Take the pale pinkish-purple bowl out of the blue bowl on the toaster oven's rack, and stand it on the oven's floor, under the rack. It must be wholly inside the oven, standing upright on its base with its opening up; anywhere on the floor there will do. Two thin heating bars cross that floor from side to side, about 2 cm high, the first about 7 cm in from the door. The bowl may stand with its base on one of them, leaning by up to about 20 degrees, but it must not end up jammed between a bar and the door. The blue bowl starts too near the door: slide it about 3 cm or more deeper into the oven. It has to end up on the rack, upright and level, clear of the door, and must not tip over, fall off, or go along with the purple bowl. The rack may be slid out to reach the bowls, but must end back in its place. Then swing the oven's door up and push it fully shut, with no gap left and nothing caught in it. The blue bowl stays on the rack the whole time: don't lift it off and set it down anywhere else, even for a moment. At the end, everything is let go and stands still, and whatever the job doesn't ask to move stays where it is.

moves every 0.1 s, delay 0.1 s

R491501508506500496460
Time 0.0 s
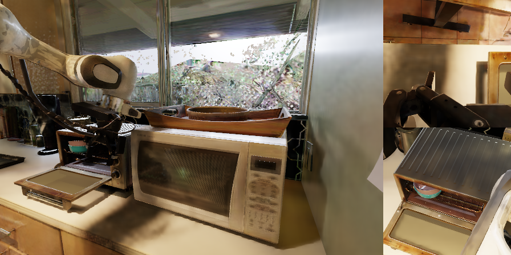C511 R424562397473594481409482538089e366473320

R481501516513501493460
R472501523519502490460
R464499523522503488460
R461497521523503487460
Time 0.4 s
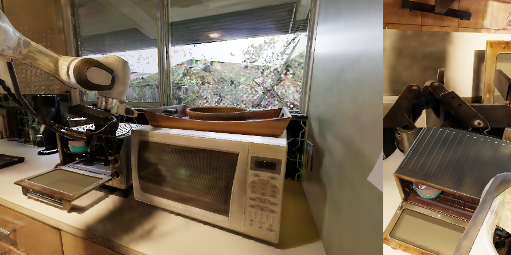C511 R421563404479597491408483536062e364473316

R460497519524503487460
R460498519524503487460
R461499519524504487463
R462500519524504487473
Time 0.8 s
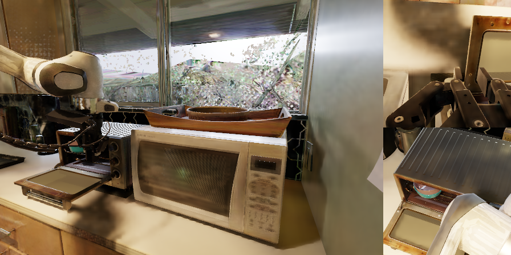C511 R411562412492599513407488534023e356475302

R464500518524503488482
R465500518524503488492
R466499518524503488500
R466499518524503488500
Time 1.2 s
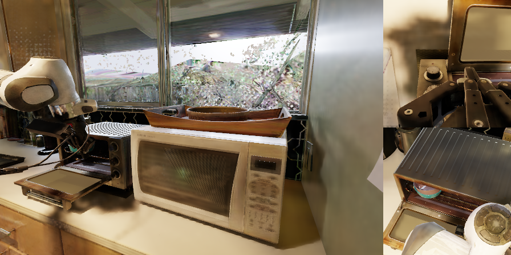C511 R399563422506592538406493533000e349480290

R466499518523503488500
R469499516522503489500
R473498514519503490500
R479498511516503492500
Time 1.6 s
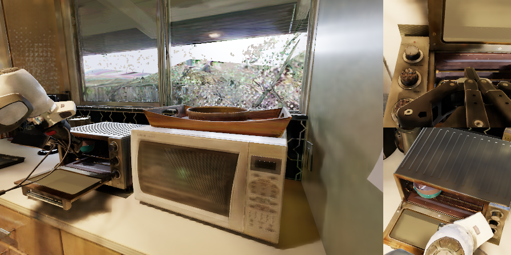C511 R391563428516582555406496533000e346482285

R487498506511502494500
R491497505510502495500
R493496504509502496500
R494497505508502496500
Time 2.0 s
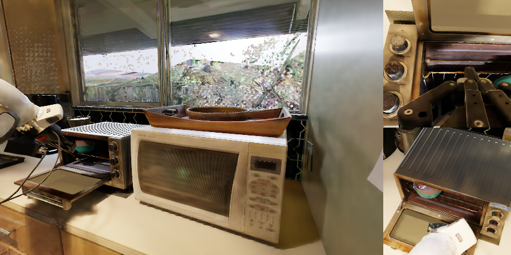C511 R385563431521574564406498533000e343483285

R495498504507502496500
R497498505507503496500
R497499505506503496500
R497500506506502497500
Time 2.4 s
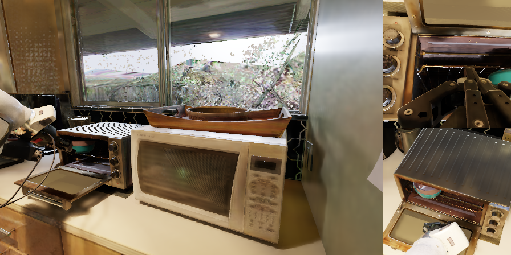C511 R382562433525568569406499534000e341483286

R499500505505502498500
R501500503503502499500
R503500502
R504499502
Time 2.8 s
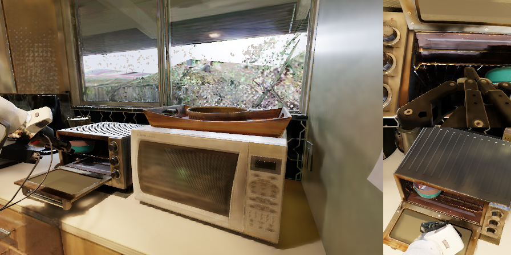C511 R381563434526565571406500534000e339483288

R504499502
R503499502
R502500501
hold
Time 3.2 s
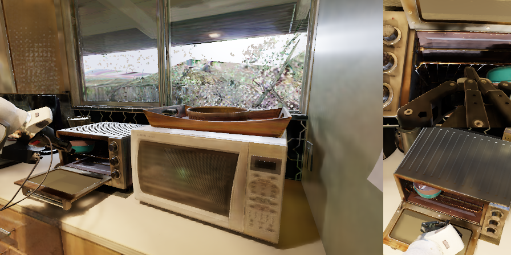C511 R381563434527565571406500535000e338483288

hold
hold
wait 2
R507502514
R513504527500501500500
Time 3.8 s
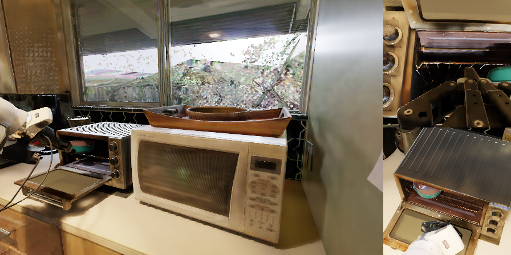C511 R382562434527564572407500536000e338482291

R518507538
R521511547499501500500
R521513552
R518513548
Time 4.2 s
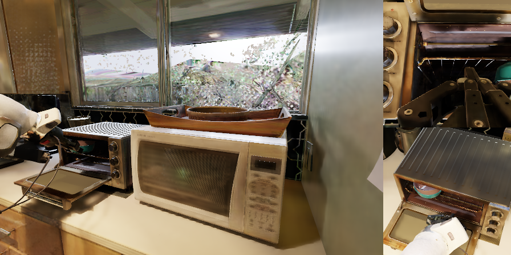C511 R386564442530563572408500539000e339479302

R517516548
R516518548
R512513538
R510515533
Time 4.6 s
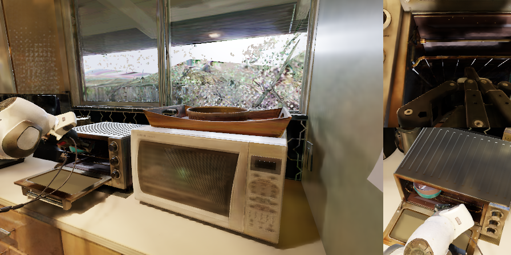C511 R392569453530564571408499540000e343475320

R508516528
R507518524
R507520522
R504513513498498499500
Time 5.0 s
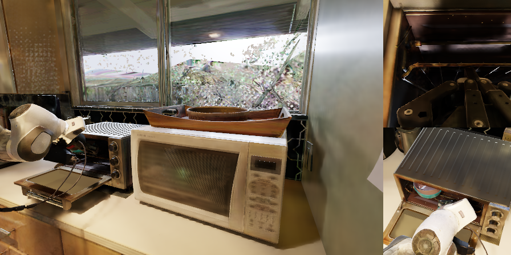C511 R394574460529564571408499539000e347475332

R500506504497498500500
R497502494493499501500
R495501487490499502500
R492502481484498504500
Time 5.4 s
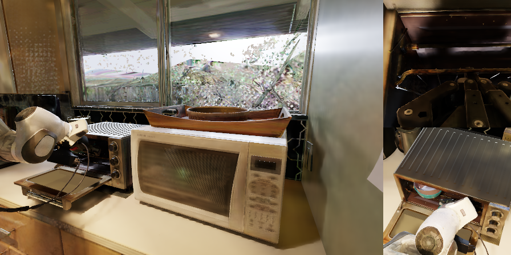C511 R394576462528565570408498539000e350475335

R490501475480498505500
R489501471478498505500
R488501468477498505500
R489501467477498506500
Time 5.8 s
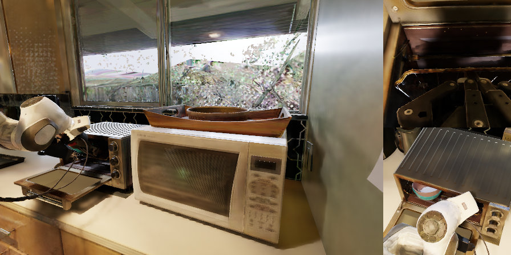C511 R392577458523577559408497540000e349474328

R490501467477497506500
R489500465479497506500
R488500464481497506500
R486499460486498504500
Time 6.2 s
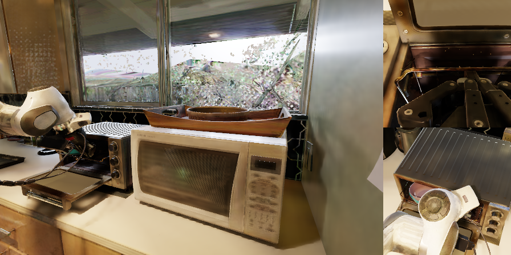C511 R389577452518588543408499540000e345475322

R485499458491498503500
R488499464494498501500
R490499467496498500500
R492499472496498500500
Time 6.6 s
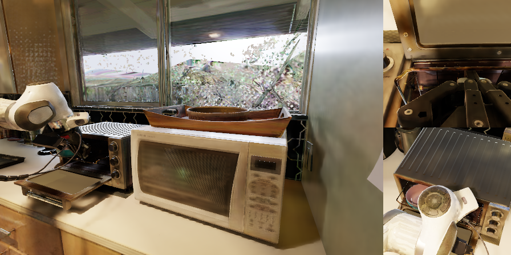C511 R386577445515592537408498540000e343475317

R494490476497498500500
R495481479497497500500
R496473482497497500500
R497468484498498500500
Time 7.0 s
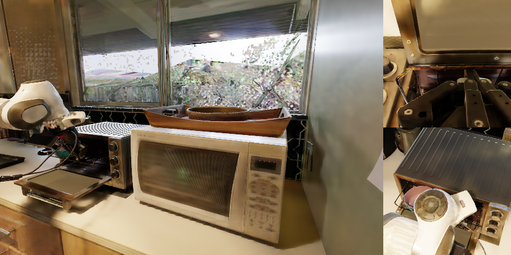C511 R385575442515592536408499540000e340476313

R496473487498498500500
R496481489498498500500
R497488490498497500500
R497493491498497501500
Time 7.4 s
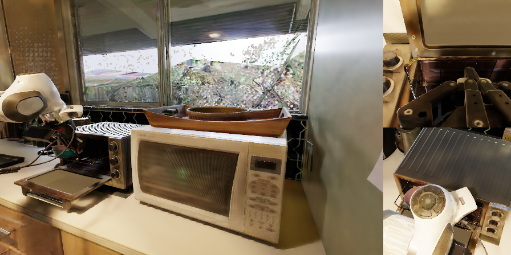C511 R385569440516592536408500540000e338477309

R498494491498498501500
R498495491498498501500
R498494493
R498495496
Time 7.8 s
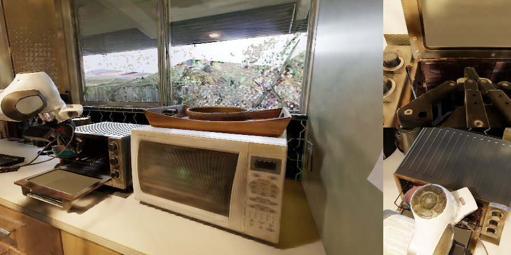C511 R385569439515592535408500539000e338478308

R498497498
hold
hold
hold
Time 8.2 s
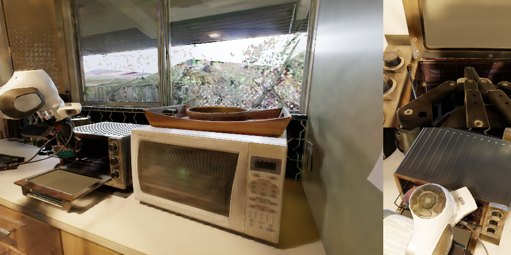C511 R384567438514593535408500538000e337478306

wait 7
R499501501499498500500e502499502
R495499502498494499500e504498501
R488495504496486498500e508497500
R479491506494478496500e513496500
R471486507492470495500e518495499
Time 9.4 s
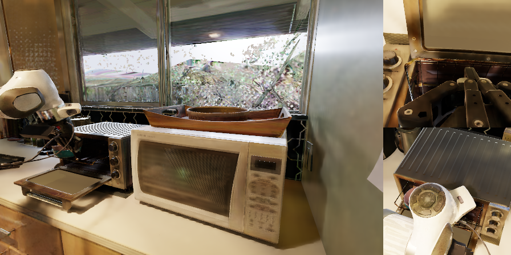C511 R382567438513593534405502531000e338478306

R468483508491464493500e522494500
R466481507489459492500e525493503
R467480506488454490500e528493505
R468479505488451489500e529493508
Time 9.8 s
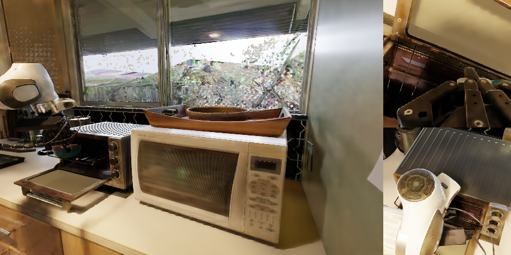C511 R372563439507595529401509494000e343477305

R470479503488449489500e530493511
R473479502488449489500e529493513
R478479501488450489500e528494516
R482480501488452489500e525494518
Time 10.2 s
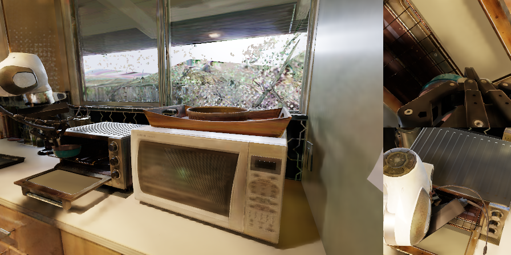C511 R362557438504598520419515444000e350475306

R486481501488454489500e523495519
R489483502489458490500e520496520
R493484503490463491500e517496520
R496486503492469492500e514497518
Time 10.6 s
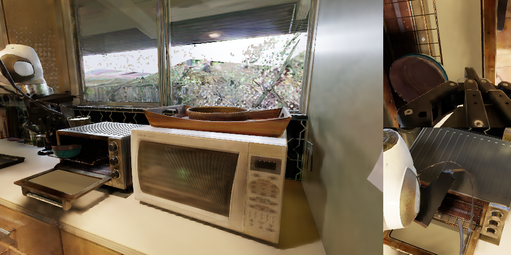C511 R356551436506599511455512412000e356474308

R498489504493476493500e511498516
R500492505495483495500e507498513
R501495506497490496500e505499511
R503497506499495497500
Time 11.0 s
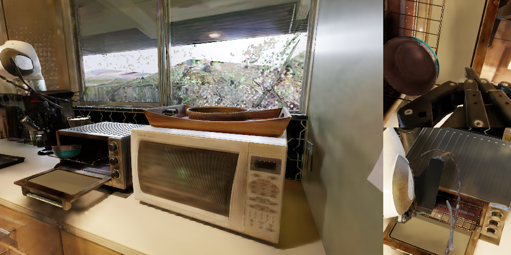C511 R354549435508600506478508403000e359474311

R503498506500498497500
R503498505500499497500
R503497505500499497500
R502498504
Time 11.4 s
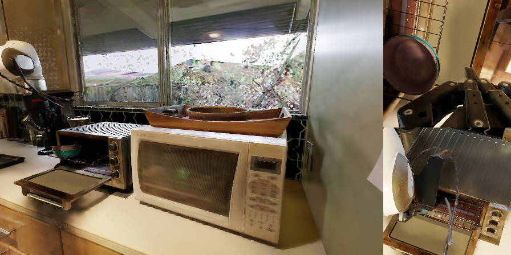C511 R355548436509599506481507402000e359473312

R501498503
R500499502
hold
hold
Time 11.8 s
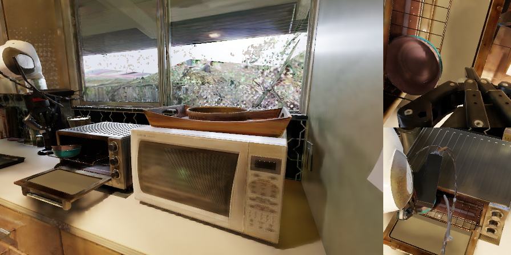C511 R355548436510599505482507402000e360473313

hold
hold
R498508510502501500530
R496515520503502500530
